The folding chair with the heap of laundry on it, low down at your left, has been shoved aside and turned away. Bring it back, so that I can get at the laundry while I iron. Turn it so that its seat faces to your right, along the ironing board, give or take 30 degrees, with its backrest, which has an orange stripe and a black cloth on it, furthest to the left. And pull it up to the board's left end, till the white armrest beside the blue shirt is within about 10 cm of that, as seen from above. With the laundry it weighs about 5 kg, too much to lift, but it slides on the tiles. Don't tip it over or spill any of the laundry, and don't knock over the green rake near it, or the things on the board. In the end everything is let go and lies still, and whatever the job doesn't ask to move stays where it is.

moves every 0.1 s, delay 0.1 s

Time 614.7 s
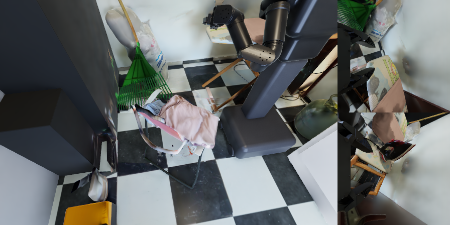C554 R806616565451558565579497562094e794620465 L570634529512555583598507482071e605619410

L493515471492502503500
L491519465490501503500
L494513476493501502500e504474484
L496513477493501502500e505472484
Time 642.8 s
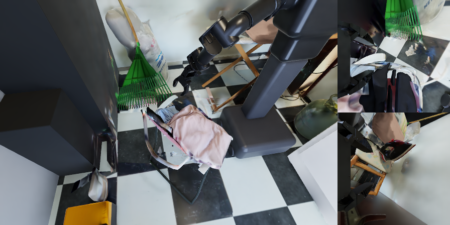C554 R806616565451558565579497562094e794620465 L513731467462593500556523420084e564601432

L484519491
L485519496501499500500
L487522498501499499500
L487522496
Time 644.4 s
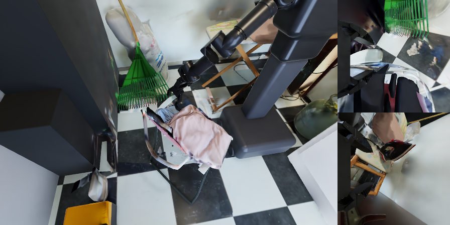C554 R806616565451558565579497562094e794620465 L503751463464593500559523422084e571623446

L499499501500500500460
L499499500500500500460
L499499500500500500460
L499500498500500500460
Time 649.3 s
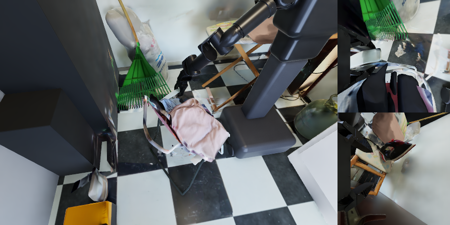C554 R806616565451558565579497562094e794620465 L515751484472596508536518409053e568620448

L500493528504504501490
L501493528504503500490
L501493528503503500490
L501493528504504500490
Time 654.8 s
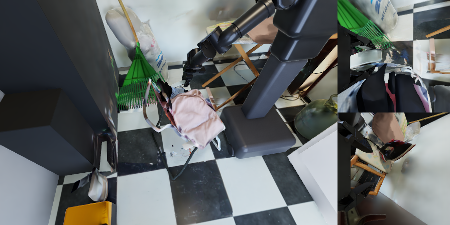C554 R806616565451558565579497562094e794620465 L531751511482597518517521404053e568622455

L503495517501503501490
L503495517502503500490
L502495516502503500490
L502495516502503500490
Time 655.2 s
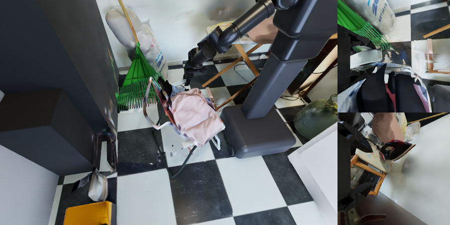C554 R806616565451558565579497562094e794620465 L533751514484597518514521403053e568623456

L503495516501503501490
L503495516501503501490
L503495516501503500490
L502495516502503500490
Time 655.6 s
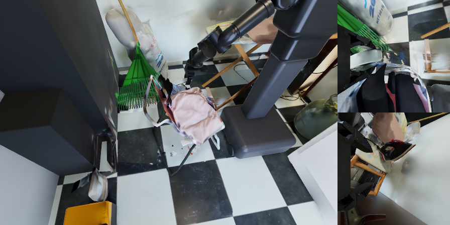C554 R806616565451558565579497562094e794620465 L536750517485597519511521403053e568623457

L502495516502503500490
L503495516502503500490
L503495516501503500490
L504495516
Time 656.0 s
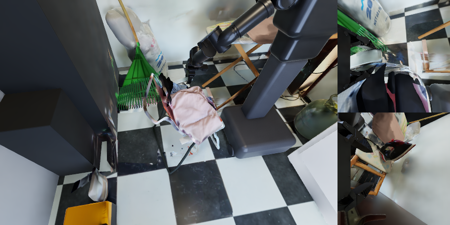C554 R806616565451558565579497562094e794620465 L538750520487597520508521403053e569624458

L504495516502503501490
L504495516502503500490
L504495517502503500490
L505495517502503500490
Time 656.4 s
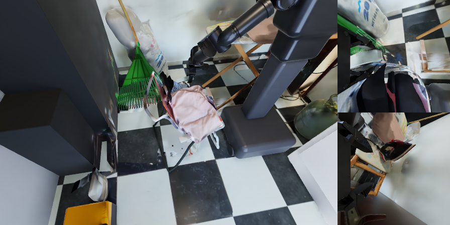C554 R806616565451558565579497562094e794620465 L541750523488597520505521402054e569624460

L505495516502503500490
L506495517501503500490
L507495517501503500490
L507495517502503500490
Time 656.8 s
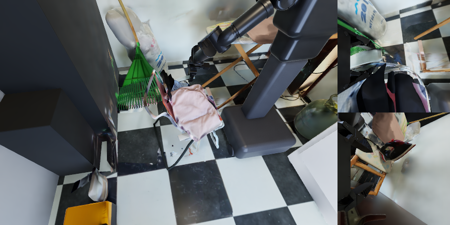C554 R806616565451558565579497562094e794620465 L544750526489597521502521402054e569625461

L506495516502503499490
L506495517502503499490
L507495518502503500490
L506495517502503500490
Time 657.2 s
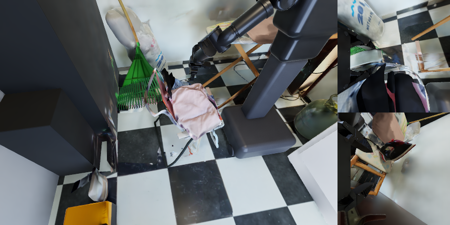C554 R806616565451558565579497562094e794620465 L546750529491597521499521402054e570626462

L507496516502503500490
L507496516502503499490
L508495516502503499490
L508495516501503499490
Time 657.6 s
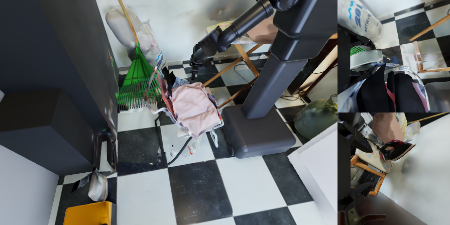C554 R806616565451558565579497562094e794620465 L549750532492597522497522402054e570626464

L509496516501503499490
L509496517502503500490
L507496515502503500490
L505496513
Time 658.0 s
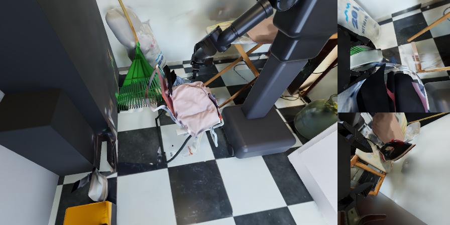C554 R806616565451558565579497562094e794620465 L552750534494597522494521403054e571627465

L506495513
L505496512502502500490
L506496513
L507496513501502499490
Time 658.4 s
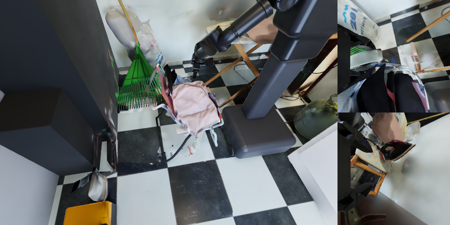C554 R806616565451558565579497562094e794620465 L553750536494597522492522403054e571627466

L508495514501503499490
L506495512
L502496510
L501496509
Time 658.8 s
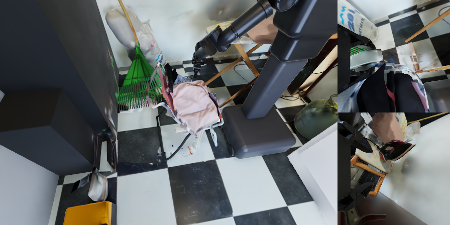C554 R806616565451558565579497562094e794620465 L555750537496597522490521403054e571628467

L501496509
L501496508
L501496508
L501496508
L500496507
L500496507
L500496506
L500496506
L500496506
L499496506
L499496506
L499496506
L499496506
L499496506
L499496506
L499496506502500500530
L499496506502500500530
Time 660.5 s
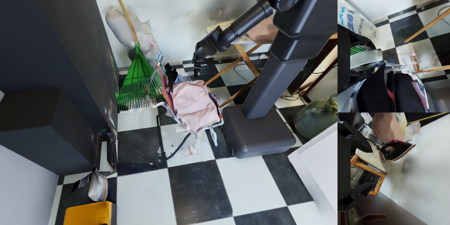C554 R806616565451558565579497562094e794620465 L556750538496597522489522403055e571628467

L499497505501500500528
L499501498499499500513
L500503493
L500505491
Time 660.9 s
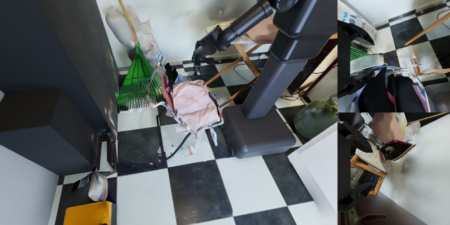C554 R806616565451558565579497562094e794620465 L556748542496597525489525404084e571627468

L501505492
L501504492
L502487488
L501471484
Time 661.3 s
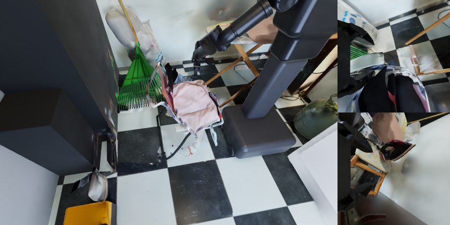C554 R806616565451558565579497562094e794620465 L555747540496597524490524403084e570626466

L491463477
L486464469
L486477472
L492489481
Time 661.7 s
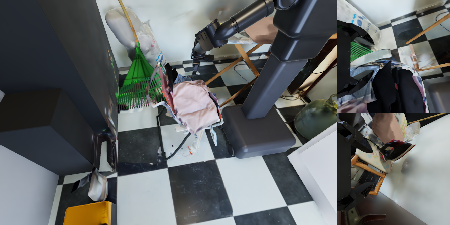C554 R806616565451558565579497562094e794620465 L551734532496597524490524403084e562614457

L496496486
L494496490
L496497492
L497497494
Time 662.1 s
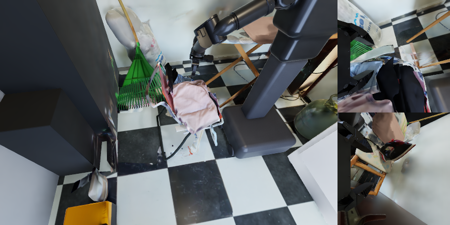C554 R806616565451558565579497562094e794620465 L548731526496597524490523403084e559608454

L497497494
L497497495
L497498494
L498498495
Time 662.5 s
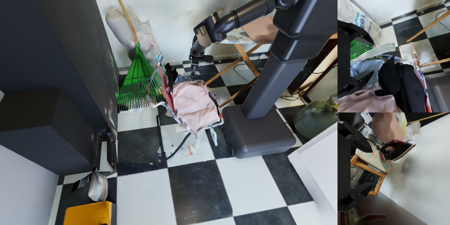C554 R806616565451558565579497562094e794620465 L547730524496597524490523403084e558606454

L499499497
hold
hold
hold
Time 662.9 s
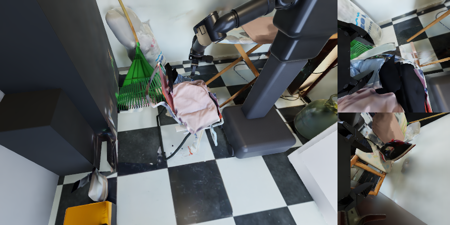C554 R806616565451558565579497562094e794620465 L547730523496597524489523403084e557605453

hold
hold
hold
hold
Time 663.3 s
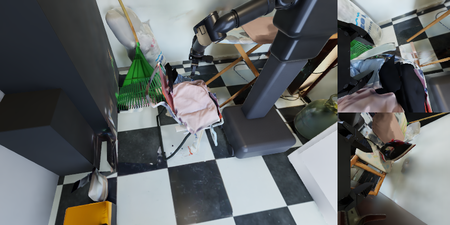C554 R806616565451558565579497562094e794620465 L547730523496597524489523403084e557605453

hold
hold
hold
hold
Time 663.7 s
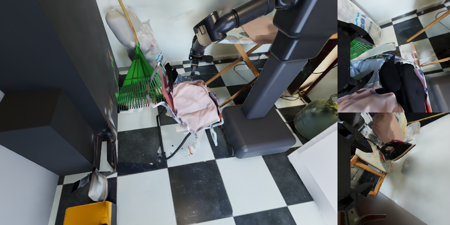C554 R806616565451558565579497562094e794620465 L547730523496597524489523403084e557605453

hold
hold
hold
hold
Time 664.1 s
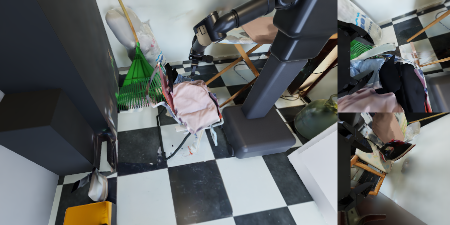C554 R806616565451558565579497562094e794620465 L547730523496597524489523403084e557605453

done
